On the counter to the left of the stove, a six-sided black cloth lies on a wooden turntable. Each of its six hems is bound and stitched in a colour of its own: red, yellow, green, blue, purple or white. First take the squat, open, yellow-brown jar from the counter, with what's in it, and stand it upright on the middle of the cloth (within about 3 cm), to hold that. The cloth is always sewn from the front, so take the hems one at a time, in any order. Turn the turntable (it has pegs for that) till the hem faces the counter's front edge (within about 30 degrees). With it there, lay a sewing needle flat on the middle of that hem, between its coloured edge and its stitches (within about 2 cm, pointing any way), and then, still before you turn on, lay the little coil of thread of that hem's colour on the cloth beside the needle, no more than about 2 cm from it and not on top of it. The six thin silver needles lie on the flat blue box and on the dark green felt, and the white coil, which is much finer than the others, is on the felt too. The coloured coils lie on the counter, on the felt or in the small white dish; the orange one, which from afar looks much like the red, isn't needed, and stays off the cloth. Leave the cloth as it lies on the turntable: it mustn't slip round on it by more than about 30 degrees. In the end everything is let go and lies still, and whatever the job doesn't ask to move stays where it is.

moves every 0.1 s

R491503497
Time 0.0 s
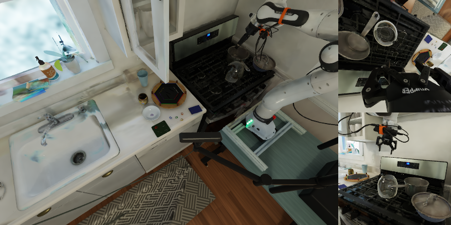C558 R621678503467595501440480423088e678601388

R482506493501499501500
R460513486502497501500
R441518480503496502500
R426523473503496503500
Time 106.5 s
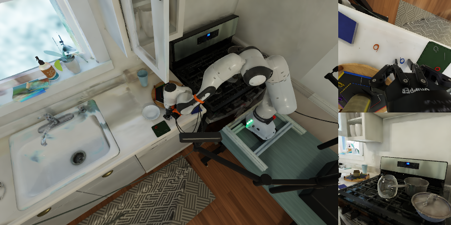C558 R500761407501600500436500423040e598630403

R502500499
R502500499
R502500499
R502500499
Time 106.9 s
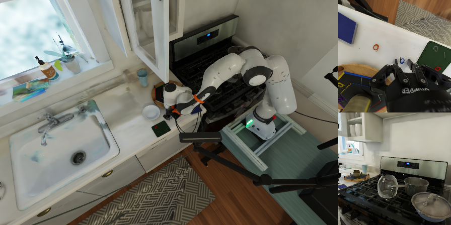C558 R500761407501600500435501424040e598630403

R502500499
R502500499
R502500499
R502500499500500500460
R502500499500500500460
R503500499500500500463
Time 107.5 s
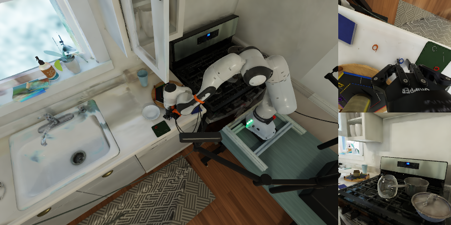C558 R499761406500600500435500424024e598630403

R504501502500500500472
R504502502500500500481
R504502502500500500486
R504502502500500500486
R504502502500500500486
R504502502
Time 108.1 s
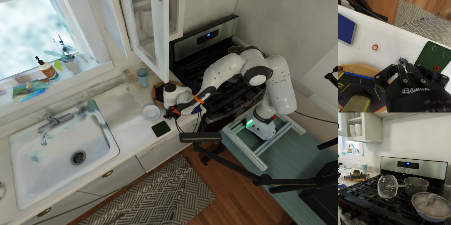C558 R499761406500600500435500424014e599630403

R504502501
R504502501
R503502501
R503490502
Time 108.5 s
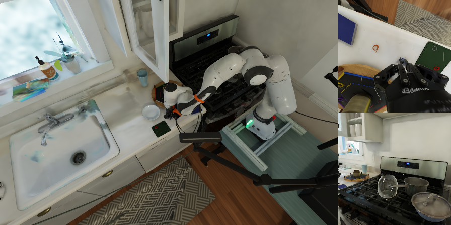C558 R500761406500600500435500424014e599629403

R503479502500502499490
R504459516500506499490
R504438529500510499490
R506435550500515500490
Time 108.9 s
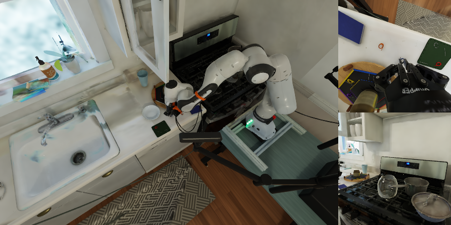C558 R501755412501600501431501428014e602626404

R509441565499518500490
R511463569498518500490
R511483567498516500490
R507499550498513500490
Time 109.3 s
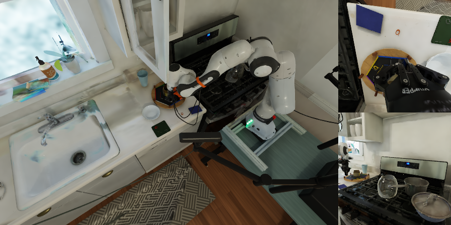C558 R506746435501600502419502441014e607622410

R503507534498509500490
R495510515498506501490
R489511504498503501490
R486509498498502502490
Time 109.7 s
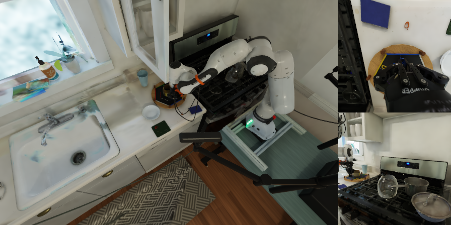C558 R510751443503600501416503446014e606623413

R484506496498501503490
R483500497499501503490
R483495497499501503490
R484492497499501503490
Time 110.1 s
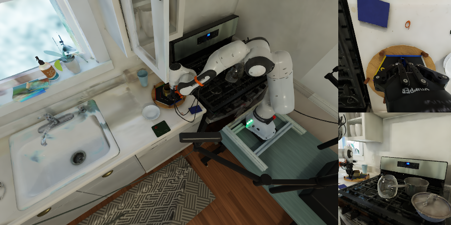C558 R510754443503600501416503446014e605625413

R483491497499501503490
R484491497499501503490
R484491497499501503490
R485492497
